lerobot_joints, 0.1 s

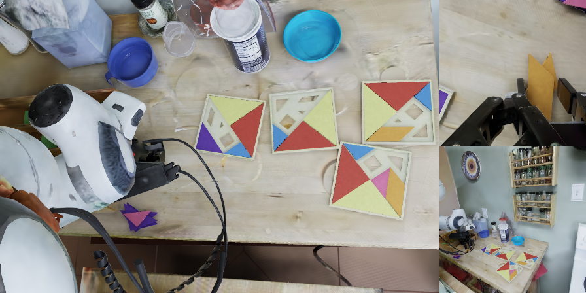R joints 13 3 11 -158 -3 162 6, 351 160 21, 0 0 -100, -34 94 0, 41. Camera 144 -205 856, 28 24 -93, 7 -97 -23
{"j1.pos": 13.3, "j2.pos": 3.2, "j3.pos": 10.7, "j4.pos": -158.2, "j5.pos": -3.1, "j6.pos": 161.9, "j7.pos": 6.3, "grip.pos": 47}

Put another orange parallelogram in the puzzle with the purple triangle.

{"j1.pos": 13.4, "j2.pos": 4.9, "j3.pos": 10.6, "j4.pos": -157.4, "j5.pos": -3.3, "j6.pos": 163.2, "j7.pos": 6.6, "grip.pos": 47}
